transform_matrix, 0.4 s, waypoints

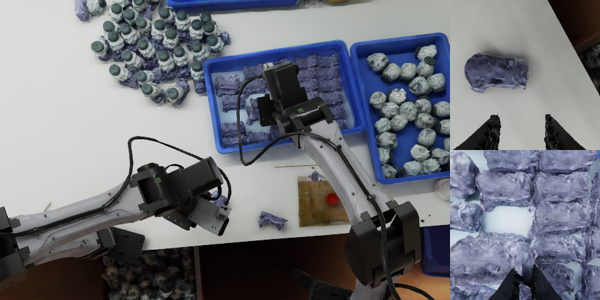R 413 -6 94, 39 20 -90, 44 -90 -1, 11. L 126 98 87, -6 -29 -95, -98 21 0, 34. Camera 97 30 952, 20 5 -98, 26 -97 0
right matrix: 0.810 0.436 0.392 0.413 0.389 -0.900 0.195 -0.006 0.438 -0.005 -0.899 0.094; gripper: 0.011
left matrix: -0.197 -0.978 -0.065 0.126 -0.934 0.208 -0.290 0.098 0.297 0.003 -0.955 0.087; gripper: 0.034

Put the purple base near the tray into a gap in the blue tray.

right matrix: 0.810 0.435 0.393 0.413 0.388 -0.900 0.197 -0.006 0.439 -0.007 -0.898 0.094; gripper: 0.000
left matrix: -0.215 -0.974 -0.075 0.128 -0.915 0.228 -0.332 0.089 0.341 -0.003 -0.940 0.089; gripper: 0.035
